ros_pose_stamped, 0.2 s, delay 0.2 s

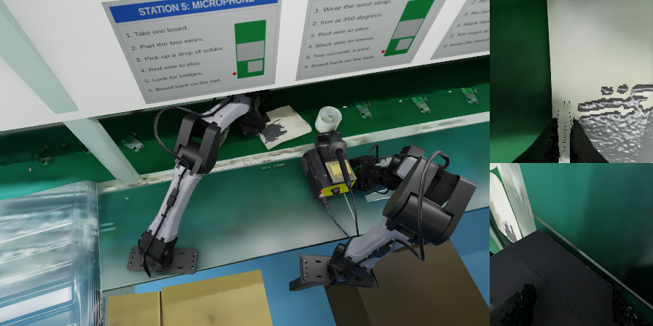R 314 -303 41, 48 58 -66, -70 -20 -69, 51. L 482 -12 -7, 13 -24 -96, 49 -83 27, 9. Camera -102 6 824, 47 3 -88, 6 -100 0
right_pose: {position: {x: 0.3140, y: -0.3030, z: 0.0410}, orientation: {x: -0.772, y: 0.482, z: -0.053, w: 0.411}}
right_gripper: {position: 0.0511}
left_pose: {position: {x: 0.4820, y: -0.0122, z: -0.0068}, orientation: {x: 0.956, y: 0.258, z: 0.030, w: 0.135}}
left_gripper: {position: 0.0088}

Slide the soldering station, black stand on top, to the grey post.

right_pose: {position: {x: 0.3016, y: -0.2699, z: 0.0398}, orientation: {x: -0.753, y: 0.492, z: 0.002, w: 0.437}}
right_gripper: {position: 0.0518}
left_pose: {position: {x: 0.4811, y: -0.0111, z: -0.0100}, orientation: {x: 0.957, y: 0.258, z: 0.025, w: 0.131}}
left_gripper: {position: 0.0000}
